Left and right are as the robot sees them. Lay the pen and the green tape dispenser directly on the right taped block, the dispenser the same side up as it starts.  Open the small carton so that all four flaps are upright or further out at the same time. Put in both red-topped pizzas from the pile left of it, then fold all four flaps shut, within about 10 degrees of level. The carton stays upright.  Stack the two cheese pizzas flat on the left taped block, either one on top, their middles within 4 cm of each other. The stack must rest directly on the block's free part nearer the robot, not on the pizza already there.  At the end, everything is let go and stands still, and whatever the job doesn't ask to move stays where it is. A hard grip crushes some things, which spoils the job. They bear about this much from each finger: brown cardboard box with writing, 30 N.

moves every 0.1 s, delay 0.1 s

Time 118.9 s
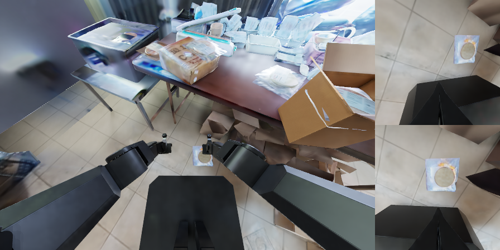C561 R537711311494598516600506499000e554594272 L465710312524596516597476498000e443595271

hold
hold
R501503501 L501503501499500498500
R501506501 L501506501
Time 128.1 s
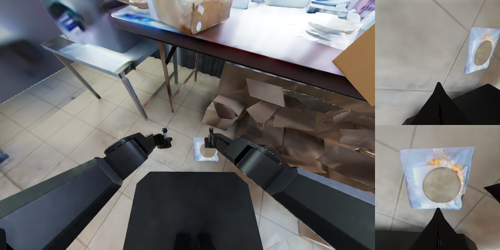C561 R543702318496600505600504499000e568596271 L470702318538592505592462500000e445591278

R496500502
R498500501 L498501500e501501501
L496503497e502501501
R498500501 L493505494498502503500
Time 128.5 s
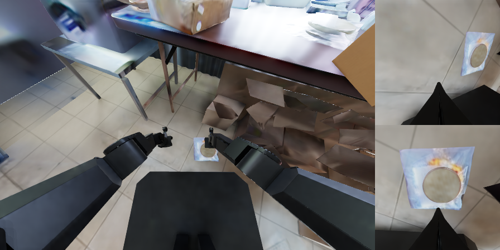C561 R542702319496600505600504500000e568596271 L470702319538592506592462498000e444591278

R498500501 L501502498
L503501500
L503501501
L502500502e499502499
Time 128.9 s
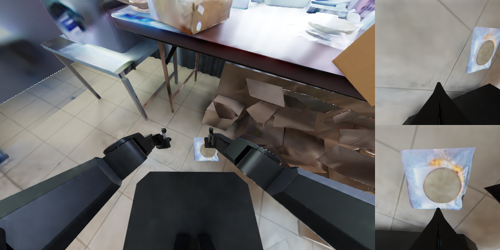C561 R542702319496600505600504500000e568596271 L468702318537593505593463501000e444591277

L504499503e499502499
L511496509501496496500
L507499504
L505500501
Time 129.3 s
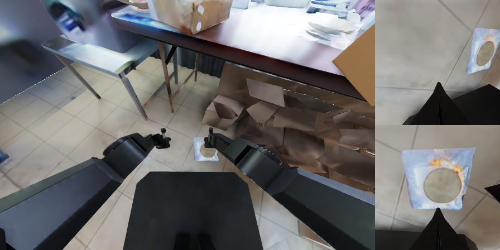C561 R542702319496600506600504500000e568596271 L468702318538593505593462501000e444591277

L501502499
L498502499
hold
hold
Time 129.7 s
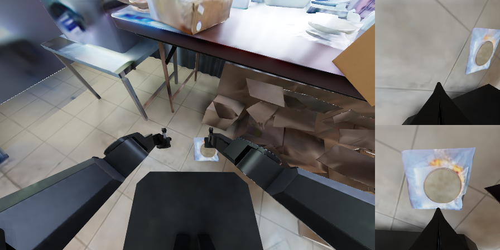C561 R542702319496600506600504500000e568596271 L469702318538593505593462501000e444591278

hold
hold
Re496508489
Re491516477
